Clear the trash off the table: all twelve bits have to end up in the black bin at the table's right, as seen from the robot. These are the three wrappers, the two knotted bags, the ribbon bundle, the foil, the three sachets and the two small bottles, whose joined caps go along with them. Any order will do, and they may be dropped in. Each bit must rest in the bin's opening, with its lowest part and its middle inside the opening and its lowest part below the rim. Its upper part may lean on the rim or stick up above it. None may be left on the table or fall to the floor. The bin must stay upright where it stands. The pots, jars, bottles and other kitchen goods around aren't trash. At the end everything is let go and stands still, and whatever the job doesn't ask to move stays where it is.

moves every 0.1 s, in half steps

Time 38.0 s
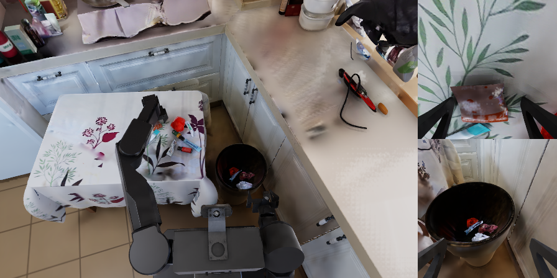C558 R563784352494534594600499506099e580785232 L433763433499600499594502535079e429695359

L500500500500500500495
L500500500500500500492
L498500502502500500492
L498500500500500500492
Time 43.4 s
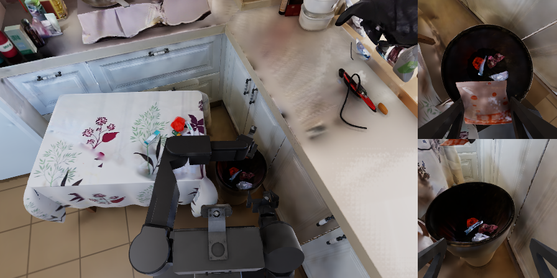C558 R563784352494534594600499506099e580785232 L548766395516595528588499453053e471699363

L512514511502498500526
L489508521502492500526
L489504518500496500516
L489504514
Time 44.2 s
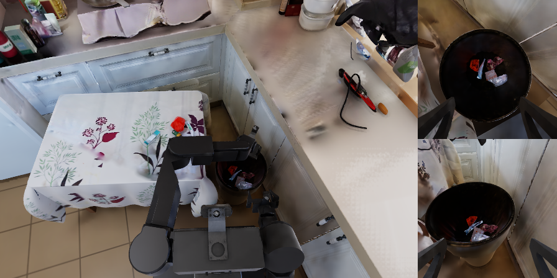C558 R563784352494534594600499506099e580785232 L549766397516594530588500453077e473700363

L494502506
L496504504
hold
hold
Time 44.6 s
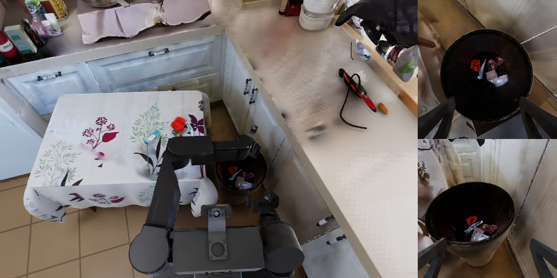C558 R563784352494534594600499506099e580785232 L548766397516594530589500454077e472700363

hold
hold
L472482505498500502495
L442466507496502502495
L405444515494502504492
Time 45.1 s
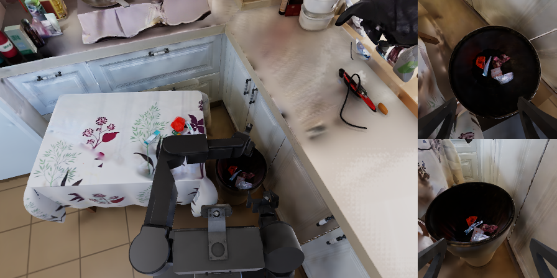C558 R563784352494534594600499506099e580785232 L539764399513595527589500455072e465698363

L391424513494504506492
L389424509494506504492
L388434505492506504492e391458483
L382448504492504504492e393468477
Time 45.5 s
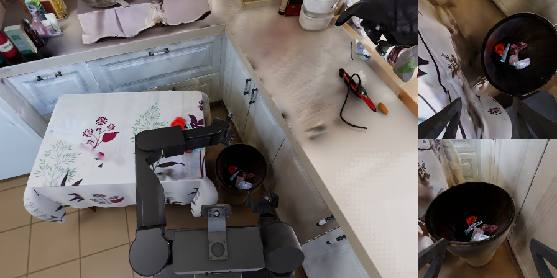C558 R563784352494534594600499506099e580785232 L514752403510597520589500454059e444688360

L383450508494504502492
L379456508494506506492
L375466510494504506494
L371486510492502506500
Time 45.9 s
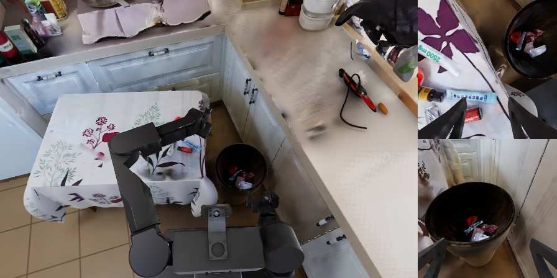C558 R563784352494534594600499506099e580785232 L489745406508599514587500451049e424683354

L369490512492502506500
L369492516492500506500
L365490526494498506500e448476461
L363490527494498506500e456474462
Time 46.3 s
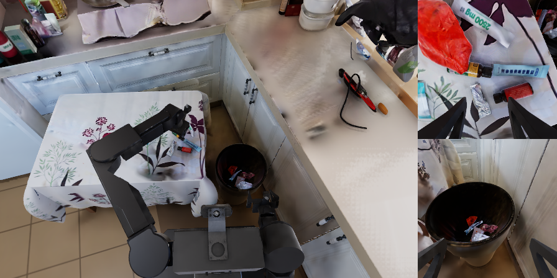C558 R563784352494534594600499506099e580785232 L463746408504600506585499447049e411682346

L359486527494496506500
L361490527494494504500
L359494527494494506500
L395494521494494504500e496484490
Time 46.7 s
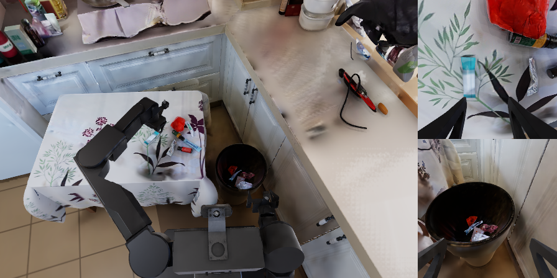C558 R563784352494534594600499506099e580785232 L439744412502600501584499446049e404682341

L431494517498494502500e508476496
L468490508
L498484510
L510488504
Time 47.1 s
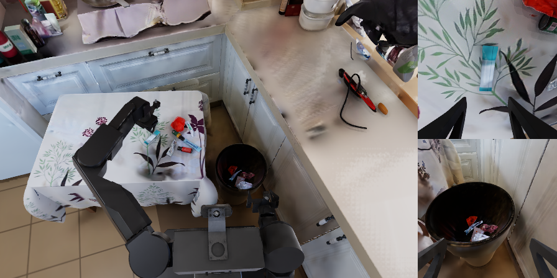C558 R563784352494534594600499506099e580785232 L429745413500600498586499449049e404680341

L510490504
L510490502
L510490502
L508492502
L508496502
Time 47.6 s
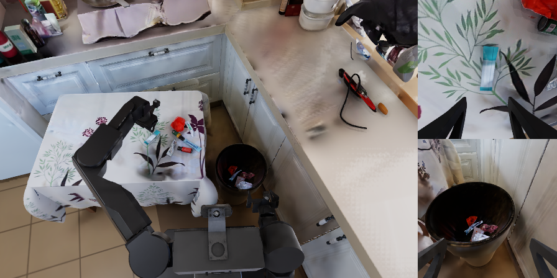C558 R563784352494534594600499506099e580785232 L429744413500600499586499449049e404679341

L506498500
L504498500
hold
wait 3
L504530502500506500500
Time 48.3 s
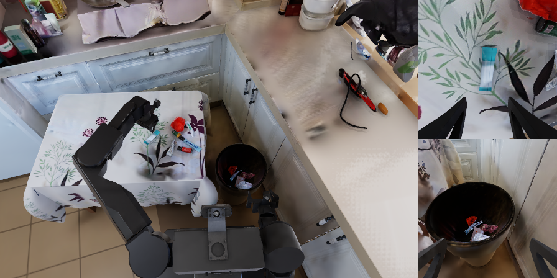C558 R563784352494534594600499506099e580785232 L430744413500600500585499447049e405680341

L504560502500512500500
L500580500498508502500
L496594496494504502500
L494568496
